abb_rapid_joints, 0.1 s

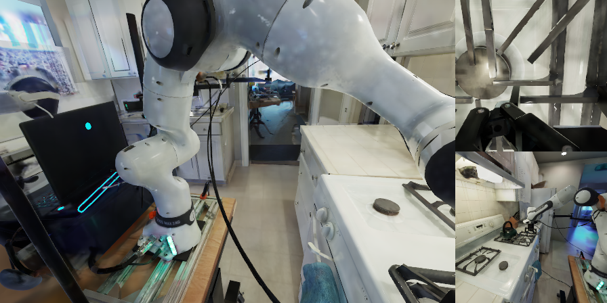R joints -19 23 -2 -103 1 126 -113, 601 -229 59, 0 0 -100, -100 -5 0, 81. Camera 314 -424 431, -25 89 -39, 97 25 -7
MoveAbsJ [-18.8,22.6,-2.0,-103.5,0.5,126.4,-112.8], vmax, fine, tool0;
g_MoveTo 81.1;

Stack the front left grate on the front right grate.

MoveAbsJ [-18.7,22.7,-2.0,-103.1,0.7,125.7,-112.8], vmax, fine, tool0;
g_MoveTo 41.4;
